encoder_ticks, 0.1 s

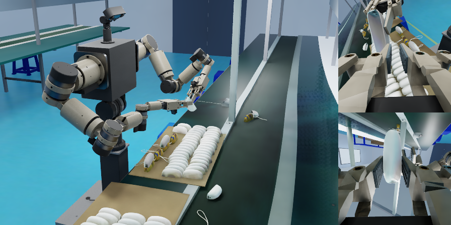R joints 153 -82 -7 91 -26 -24 87, 410 75 248, 45 88 -15, -89 44 -9, 26. L joints -125 -105 90 -101 -58 117 72, 404 146 235, -10 -87 -48, -90 29 -32, 13. Camera 948 -1674 861, -32 88 -34, 94 34 0
3788,1110,1970,3085,1758,1770,3035,26,626,850,3077,896,1390,3380,2865,13

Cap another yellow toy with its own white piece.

3761,1064,2046,3049,1868,1710,3100,0,626,850,3077,896,1390,3380,2865,14
